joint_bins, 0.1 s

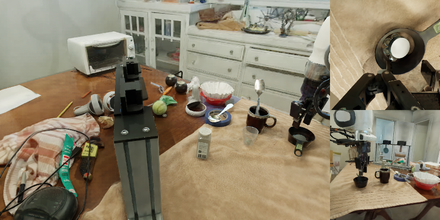R joints -18 -8 -20 -161 -7 153 5, 299 -224 81, 0 1 -100, 60 80 1, 49. Camera 391 529 499, 45 -73 -52, -86 -52 -1

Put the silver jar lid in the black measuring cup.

128 127 128 132 129 123 128 231
